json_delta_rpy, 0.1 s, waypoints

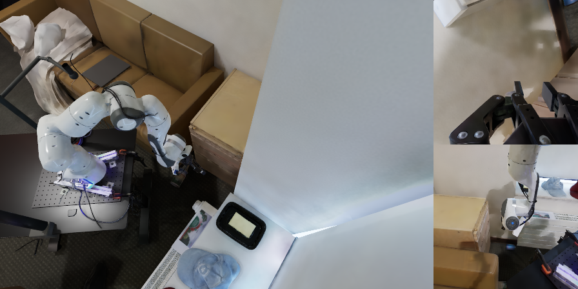R 578 26 -100, 66 -38 -65, -22 72 -65, 30. Camera 622 -485 1258, 4 45 -89, 100 -7 0

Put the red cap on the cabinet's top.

{"arm": {"position": {"x": -42.2, "y": -77.5, "z": 82.3}, "rotation": {"roll": 0.9, "pitch": 3.0, "yaw": -12.5}, "grip": 0.35}}
